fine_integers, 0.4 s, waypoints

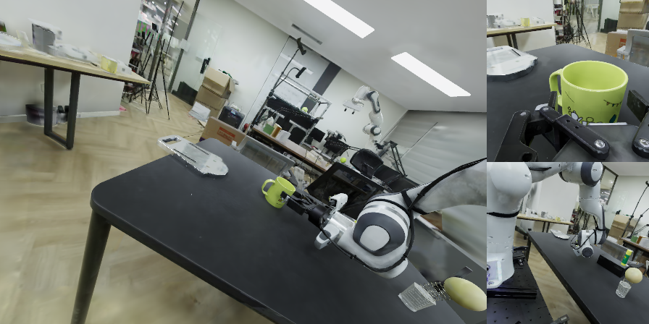R 689 284 73, 60 79 -16, 80 -60 1, 84. Camera 120 479 306, 93 2 -36, 20 -85 48
68913,28367,7282,-18201,-9140,-15530,8440

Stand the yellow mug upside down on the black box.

70047,29364,5924,-18358,-9148,-15404,8440
